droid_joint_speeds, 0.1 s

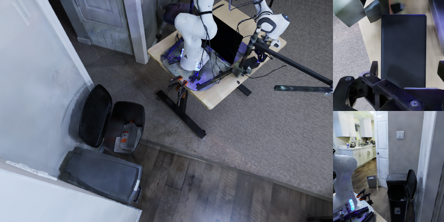R joints 24 -42 122 -129 36 126 -42, 281 343 66, -9 -33 -94, -95 30 -1, 88. Camera 639 -798 1280, -34 30 -89, 67 74 0

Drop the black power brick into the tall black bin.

[-0.08, -0.08, 0.11, -0.02, 0.11, 0.10, -0.06, 0.00]
